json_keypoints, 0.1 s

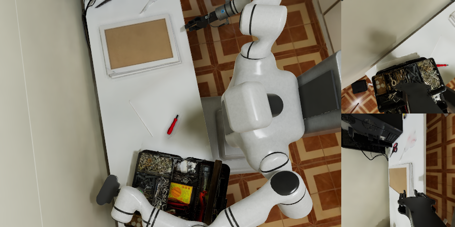R 125 -454 90, 85 8 -53, -52 -5 -85, 37. L 400 220 178, -4 -1 -100, -56 -83 3, 17. Camera 277 112 1301, -2 -15 -99, -99 12 0
{"right": {"points": [23.7, -463.8, 153.7, 140.0, -453.0, 114.4, 110.3, -456.0, 66.4]}, "left": {"points": [405.0, 220.9, 297.9, 389.9, 205.1, 178.5, 410.7, 235.5, 177.5]}}

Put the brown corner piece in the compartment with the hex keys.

{"right": {"points": [23.7, -464.0, 153.8, 140.2, -452.9, 114.8, 110.2, -456.0, 66.2]}, "left": {"points": [401.3, 203.3, 297.8, 377.7, 184.9, 179.1, 410.9, 220.4, 177.0]}}
